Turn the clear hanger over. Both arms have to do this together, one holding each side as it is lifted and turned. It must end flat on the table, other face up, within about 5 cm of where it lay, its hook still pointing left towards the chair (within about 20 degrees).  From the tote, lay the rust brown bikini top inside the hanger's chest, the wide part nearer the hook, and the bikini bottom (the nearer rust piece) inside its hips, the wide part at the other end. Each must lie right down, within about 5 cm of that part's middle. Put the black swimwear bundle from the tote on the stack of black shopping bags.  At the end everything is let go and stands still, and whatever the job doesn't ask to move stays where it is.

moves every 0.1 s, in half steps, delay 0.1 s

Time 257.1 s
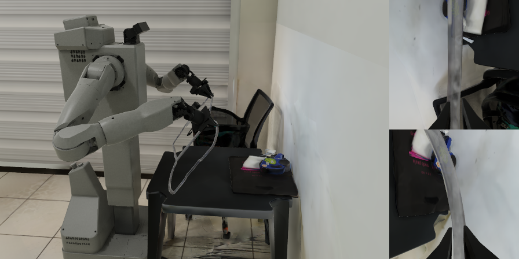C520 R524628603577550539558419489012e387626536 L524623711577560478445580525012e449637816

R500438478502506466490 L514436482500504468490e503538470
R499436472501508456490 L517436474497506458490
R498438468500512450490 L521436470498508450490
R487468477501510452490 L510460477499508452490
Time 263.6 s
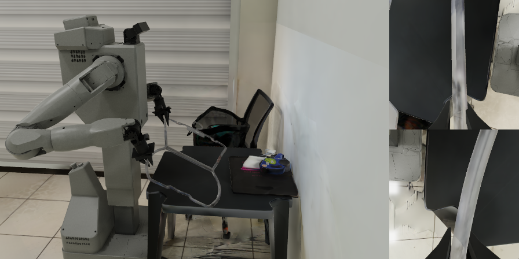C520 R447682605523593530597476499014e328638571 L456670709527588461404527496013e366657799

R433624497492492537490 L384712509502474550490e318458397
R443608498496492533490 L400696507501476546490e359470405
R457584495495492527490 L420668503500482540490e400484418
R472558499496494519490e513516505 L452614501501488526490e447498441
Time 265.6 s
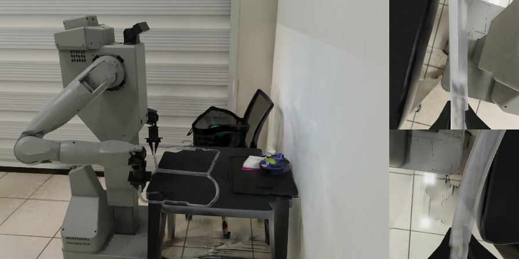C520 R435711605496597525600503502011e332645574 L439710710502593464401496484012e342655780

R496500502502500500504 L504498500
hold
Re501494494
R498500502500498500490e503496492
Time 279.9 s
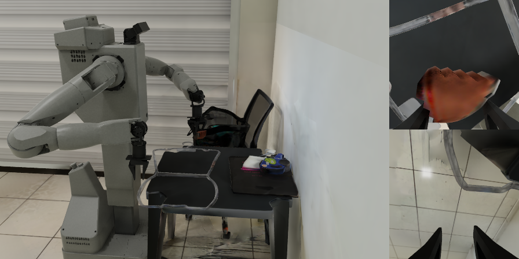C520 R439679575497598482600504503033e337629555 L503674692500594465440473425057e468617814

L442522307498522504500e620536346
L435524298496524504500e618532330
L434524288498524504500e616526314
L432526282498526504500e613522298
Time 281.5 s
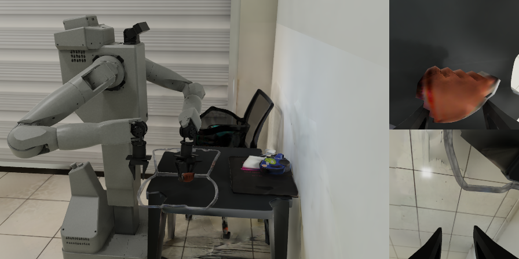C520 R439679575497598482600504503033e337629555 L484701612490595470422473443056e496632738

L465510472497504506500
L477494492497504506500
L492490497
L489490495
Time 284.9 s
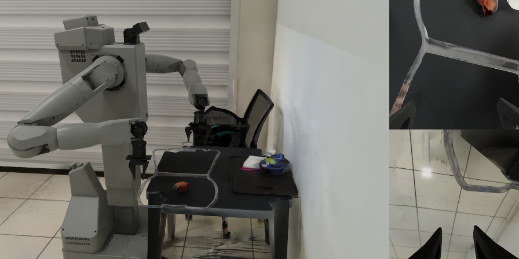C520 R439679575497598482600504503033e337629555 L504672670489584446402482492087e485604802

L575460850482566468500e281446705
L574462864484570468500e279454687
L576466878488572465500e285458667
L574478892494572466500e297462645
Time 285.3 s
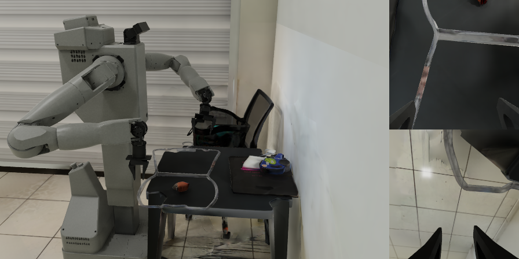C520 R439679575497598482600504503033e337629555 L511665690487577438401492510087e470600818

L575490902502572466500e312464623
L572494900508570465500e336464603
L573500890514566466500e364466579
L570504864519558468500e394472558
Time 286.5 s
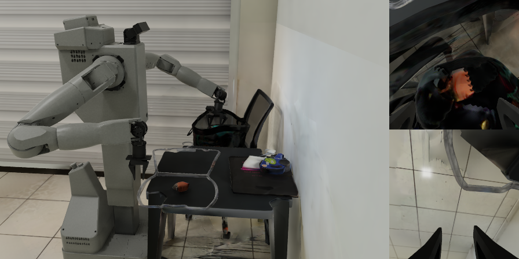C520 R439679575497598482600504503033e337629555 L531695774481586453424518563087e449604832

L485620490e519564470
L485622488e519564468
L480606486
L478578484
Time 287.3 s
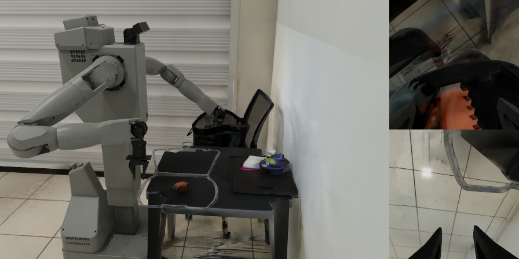C520 R439679575497598482600504503033e337629555 L529721771479586454425516564087e454617825

L496504500
L496504500
L496504500
L496504500
L496502502
L496502500
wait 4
L500506498
L499512494
L499512494
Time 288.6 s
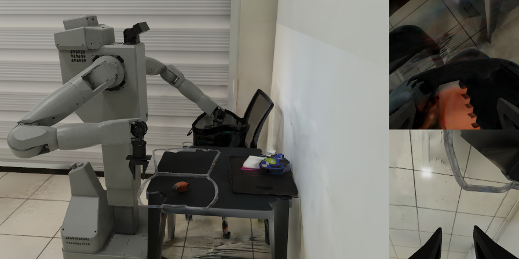C520 R439679575497598482600504503033e337629555 L529722772480586454425516564087e454617824

L499512492500498500500
L501514490
L499514492
L499514492
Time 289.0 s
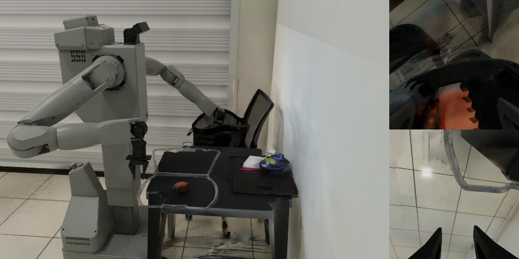C520 R439679575497598482600504503033e337629555 L529724770480586453425517564087e454618824

L499514492502498500500
L499514494
L498516496
L498518496
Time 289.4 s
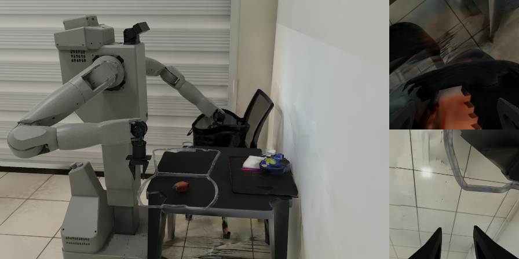C520 R439679575497598482600504503033e337629555 L529726769481587454424517563087e455619823

L498516498
L498516496
L500516498
L500514498
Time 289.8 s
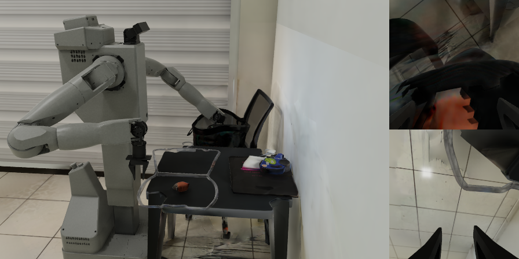C520 R439679575497598482600504503033e337629555 L529729769481587454424516563087e455621822

L498516498
L496516498
L496516498
L490514505504504502500
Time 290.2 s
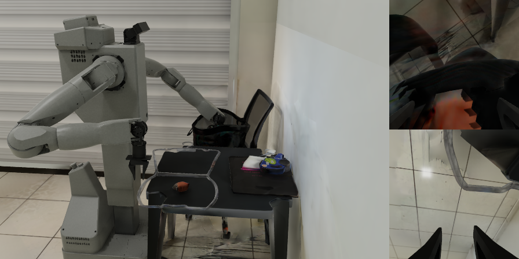C520 R439679575497598482600504503033e337629555 L529730769481587454424517563087e456622821

L487514511508506501500
L487512511508506501500
L486510516513506505500
L486506518513506509500
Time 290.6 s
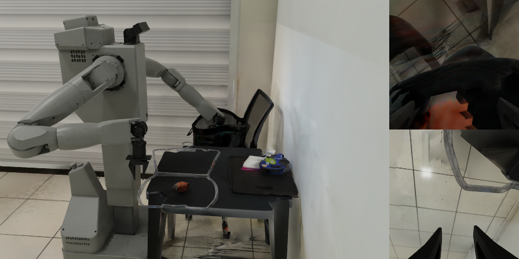C520 R439679575497598482600504503033e337629555 L527732770479588457426514566087e456622821

L495498509509504505500
L500496504508504503500
L497498508508504501500
L497498508508504501500
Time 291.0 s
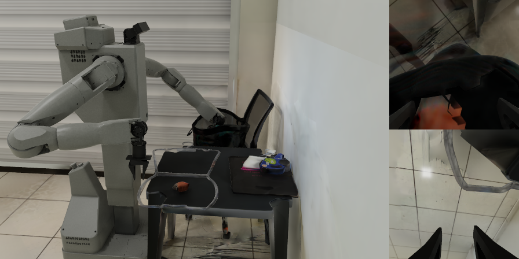C520 R439679575497598482600504503033e337629555 L525733773474590465428506569087e457622821

L501498512512504499500
L506498513516506498500
L509498511514506498500
L511496507510504499500
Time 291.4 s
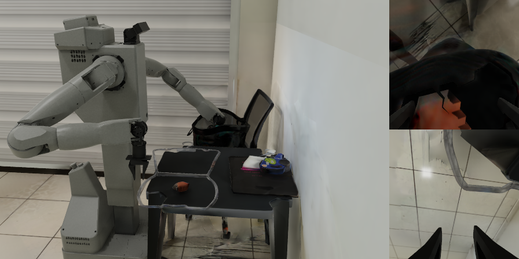C520 R439679575497598482600504503033e337629555 L525733775473593473431501573087e457621821

L508496501
L506496497
L504498500
L504498500
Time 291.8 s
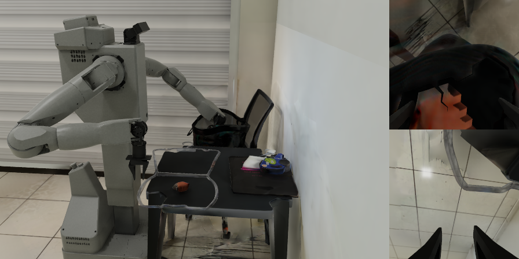C520 R439679575497598482600504503033e337629555 L526733776473593475432500573087e458621820

L504498500
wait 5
L500500498500500500495
L500500500500500502495
L500500500500500500490
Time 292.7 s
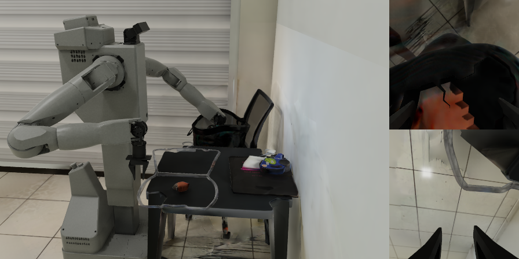C520 R439679575497598482600504503033e337629555 L526733776473593476432499573082e458621820

L500500498500500500490
L500500500500500500490
L498500504502500500490
L498500502500500500490
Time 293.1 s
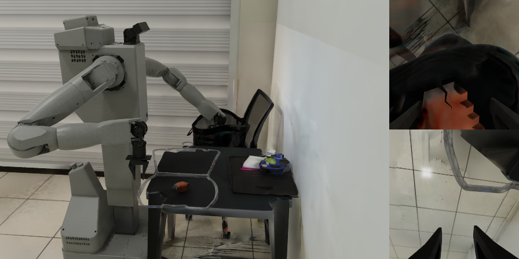C520 R439679575497598482600504503033e337629555 L526732775473593475432500573067e458621820

L498500502500500500490
L498502502500500500490
L498500500500500500490
L500500500500500500490
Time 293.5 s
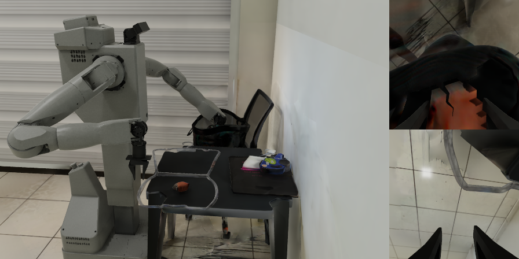C520 R439679575497598482600504503033e337629555 L526732775473593475432500573055e458621820

L500500502500500500495
L500502500500500500495
L498500500500500500495
L500500500500500500505
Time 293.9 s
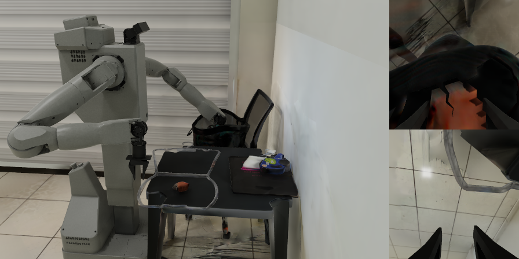C520 R439679575497598482600504503033e337629555 L526732775473593475432500573055e458620821

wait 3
L500488498498500502500
L500474498494500503500
L500446498489500505500
L504422498483500506500
L514382502484500502500
L521358508490498499500
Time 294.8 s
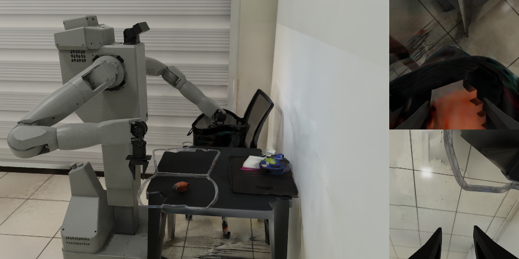C520 R439679575497598482600504503033e337629555 L524721775467589469432501574055e456616824

L523342510495500494500
L526340513501500492500e464450536
L519342512505500491500e465454532
L513350507503500494500
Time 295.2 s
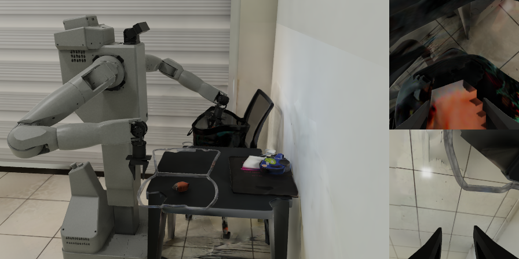C520 R439679575497598482600504503033e337629555 L530689776471590468433505574055e451606830

L486370485506502497500
L485364459506502495500
L468396411501502494500
L453436382499502494500
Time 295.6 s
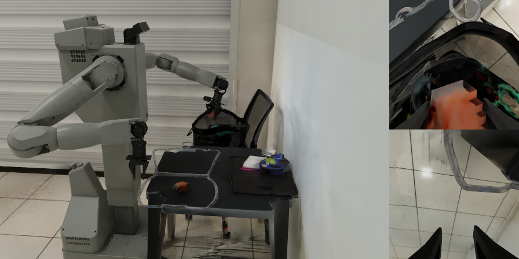C520 R439679575497598482600504503033e337629555 L526665770472592474433501575055e448600834

L433484369
L423512368500506502500
L427524367
L429530365500506500500
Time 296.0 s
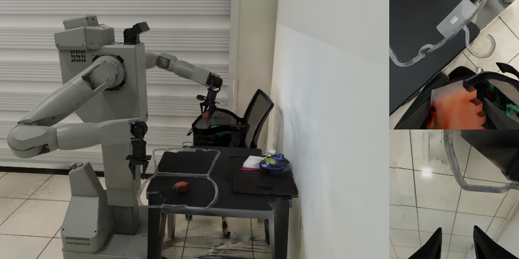C520 R439679575497598482600504503033e337629555 L513665746473593474434501575055e450601832

L431540367e540554463
L431544369e544564457
L427558369500504502500
L425562371500506504500
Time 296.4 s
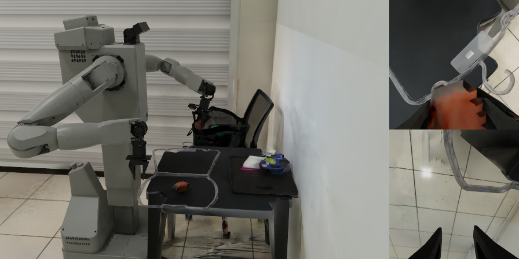C520 R439679575497598482600504503033e337629555 L501674722473593476435501576055e457610825

L430560375498506502500
L438556378
L441562388498504500500
L444570395e526582427
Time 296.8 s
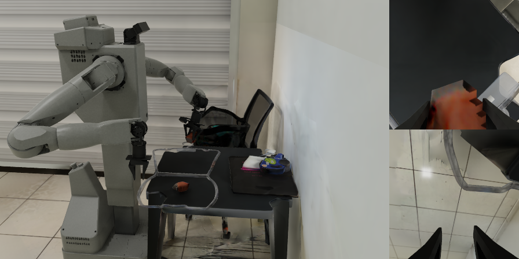C520 R439679575497598482600504503033e337629555 L489686700473593477436501577055e465623814

L455574418e513576436
L461576438
L478558462
L492542479
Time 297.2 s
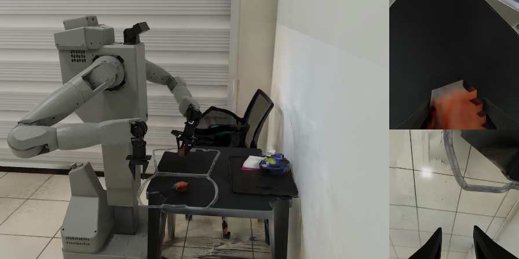C520 R439679575497598482600504503033e337629555 L480700687470593477439500579055e468634804

L499524488
L499514492
L499504494
L499502492
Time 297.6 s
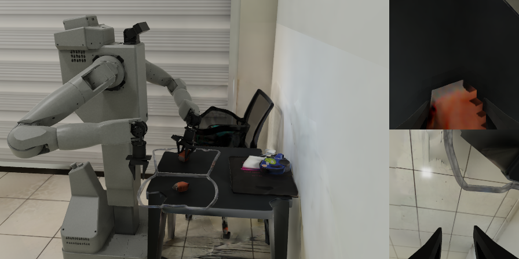C520 R439679575497598482600504503033e337629555 L482703687472593477437500578055e467636802

L499500494
L498500496
L498498496
hold
L500500498500500500530
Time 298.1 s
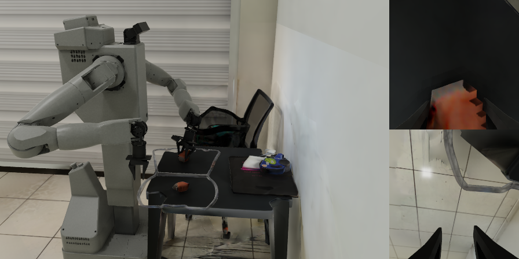C520 R439679575497598482600504503033e337629555 L481703687472593477437500578055e467636802

L500500500500500500530
L500492502500500500521
L500482502
L500464504
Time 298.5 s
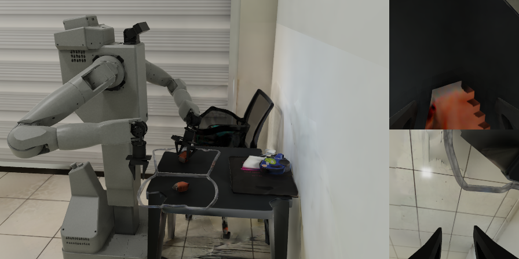C520 R439679575497598482600504503033e337629555 L481703686471593477438500578083e468636802

L504448504
L518418514
L531398529500494498500
L557408562498486496500
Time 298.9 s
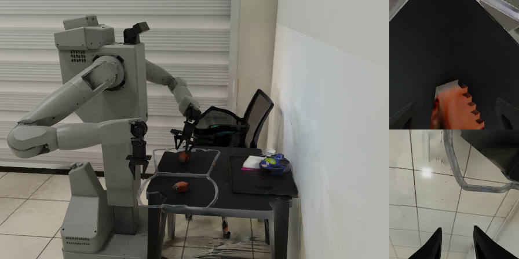C520 R439679575497598482600504503033e337629555 L481689688470592476438500578083e468631806

L578430590496480496500
L583452612496478498500e442448579
L588462619496476500500e440452573
L581466616496476500500
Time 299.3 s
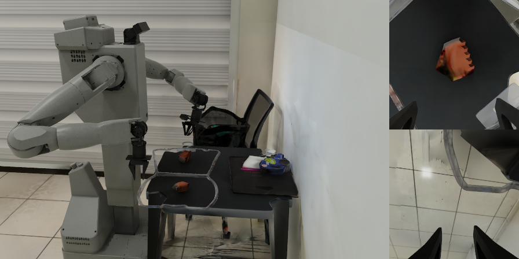C520 R439679575497598482600504503033e337629555 L498675704477592468428506569083e462621817

L577468616496476502500
L583466616496478500500
L589464615496478498500
L587470615496478498500
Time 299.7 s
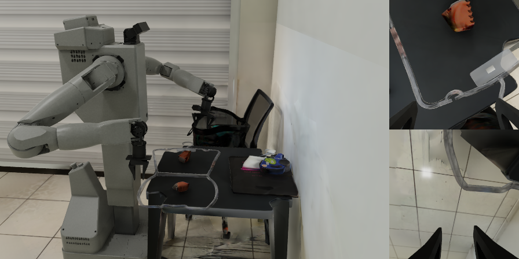C520 R439679575497598482600504503033e337629555 L512670725480590462419507558083e454613827

L587470613496480498500
L591476615496482500500e480484516
L591480615496482500500e489494507
L589490613496484500500
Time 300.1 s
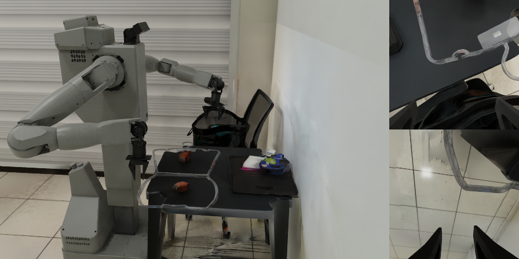C520 R439679575497598482600504503033e337629555 L532662746487589456413511547083e450608830

L577504612498486502500
L581518610498486502500
L586526603496488500500
L570562571496490498500
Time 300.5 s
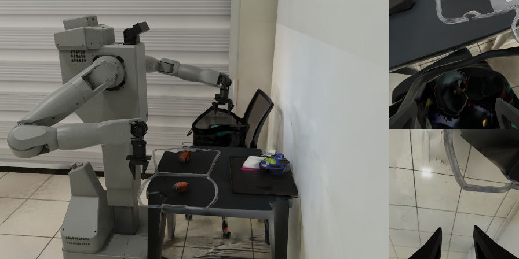C520 R439679575497598482600504503033e337629555 L546667769489588454408509539083e451609829

L550596537496492498500
L519618504
L496636484
L490632479e508566465
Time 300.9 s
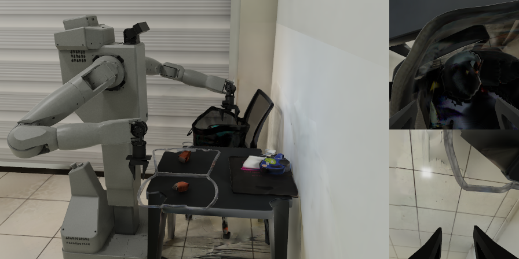C520 R439679575497598482600504503033e337629555 L554686774493588452407511535083e455617824

L494622479e508566461
L497612474
L494606481
L498576484
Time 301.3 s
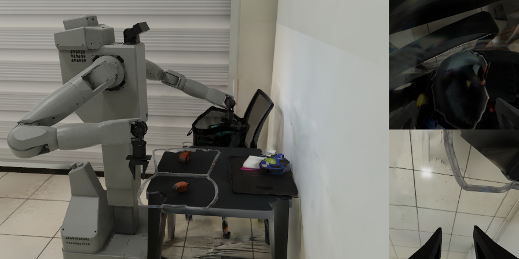C520 R439679575497598482600504503033e337629555 L553708769492587452407511535083e457627818

L502554486
L503532492
L504520498
L502508500
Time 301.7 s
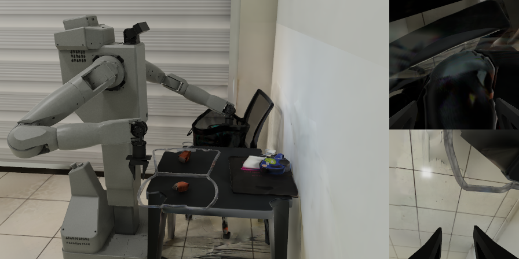C520 R439679575497598482600504503033e337629555 L553715767491587452407510536083e459631814

hold
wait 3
L500506498
L501510494
L501510494
